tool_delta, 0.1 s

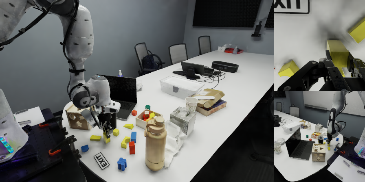R -179 581 640, 0 100 0, -64 0 77, 29. Camera 629, -1 44 90, 100 2 0

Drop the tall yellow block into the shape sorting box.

R501502487500501499471
